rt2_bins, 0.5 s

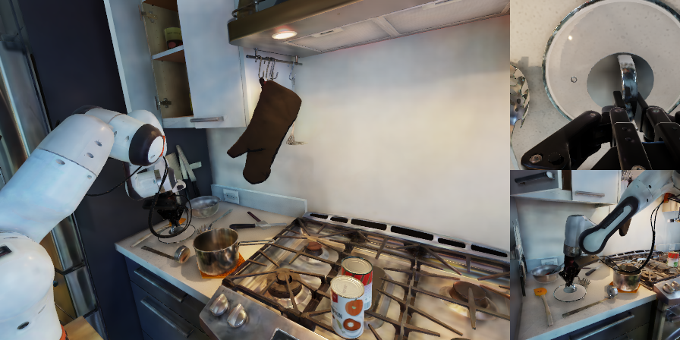R 582 415 73, 17 10 -98, -45 89 1, 13. Camera -9 -575 573, 75 61 -25, 61 -79 -9

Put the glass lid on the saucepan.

0 123 98 172 127 128 128 255
